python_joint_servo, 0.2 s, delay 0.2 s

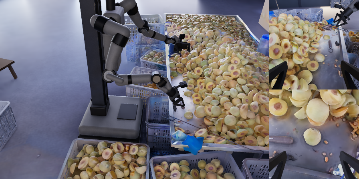R joints 18 29 3 -121 11 51 -13, 512 -248 531, 67 14 -73, 24 -97 3, 89. L joints -20 26 8 -42 21 -31 -99, 551 271 638, 27 -95 -16, -96 -26 -5, 89. Torso joints 403. Base. Camera 349 -1500 1461, -9 82 -56, 99 11 0
right.servo_j([0.315, 0.499, 0.056, -2.120, 0.194, 0.891, -0.222])
right.gripper.move(0.089)
left.servo_j([-0.352, 0.451, 0.144, -0.735, 0.373, -0.536, -1.734])
left.gripper.move(0.089)
torso.move(0.403)
base.move(0.000, 0.000, 0.000)

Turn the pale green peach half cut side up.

right.servo_j([0.290, 0.506, 0.067, -2.168, 0.222, 0.977, -0.230])
left.servo_j([-0.378, 0.532, 0.002, -0.781, 0.575, -0.505, -1.734])
left.gripper.move(0.090)
torso.move(0.363)
